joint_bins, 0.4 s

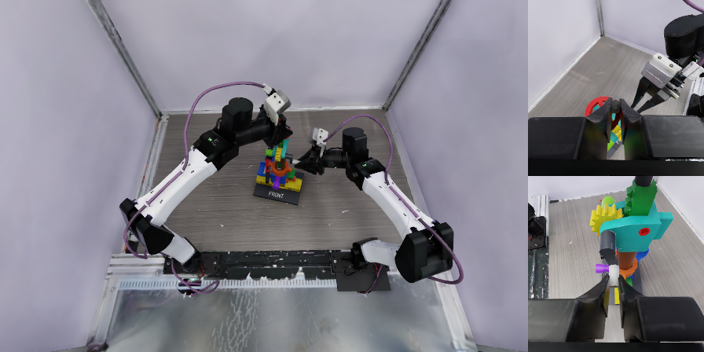R joints 16 70 53 -11 -55 -24, 281 -86 241, 26 93 -26, 96 -26 1, 14. L joints -43 88 95 -22 16 4, 313 -45 379, 49 -83 -25, -86 -51 0, 13. Camera -164 11 956, 49 2 -87, -1 -100 -3

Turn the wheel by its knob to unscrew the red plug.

131 123 125 128 131 130 0 130 130 127 131 130 128 0
